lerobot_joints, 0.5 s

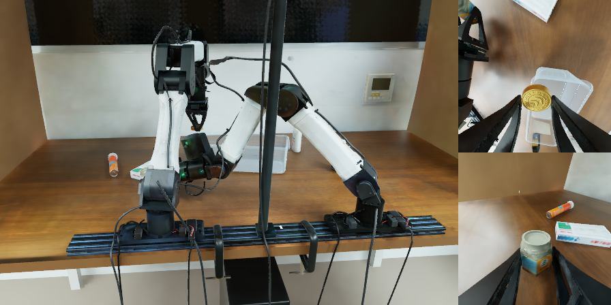R joints 65 137 74 45 -1 0, 257 308 49, 38 87 -30, 92 -40 -1, 41. L joints -13 127 127 -92 1 -95, 405 163 160, -6 -1 -100, 99 -10 -6, 40. Camera -704 150 511, 92 -8 -37, -8 -100 0
{"right_j1.pos": 64.8, "right_j2.pos": 137.0, "right_j3.pos": 73.6, "right_j4.pos": 45.1, "right_j5.pos": -1.3, "right_j6.pos": -0.2, "right_grip.pos": 40, "left_j1.pos": -13.1, "left_j2.pos": 127.0, "left_j3.pos": 126.7, "left_j4.pos": -92.3, "left_j5.pos": 1.1, "left_j6.pos": -95.1, "left_grip.pos": 39}

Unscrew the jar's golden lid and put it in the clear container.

{"right_j1.pos": 64.6, "right_j2.pos": 136.1, "right_j3.pos": 67.5, "right_j4.pos": 47.7, "right_j5.pos": -1.4, "right_j6.pos": -0.6, "right_grip.pos": 59, "left_j1.pos": -27.6, "left_j2.pos": 136.0, "left_j3.pos": 131.5, "left_j4.pos": -82.2, "left_j5.pos": -7.8, "left_j6.pos": -103.9, "left_grip.pos": 0}
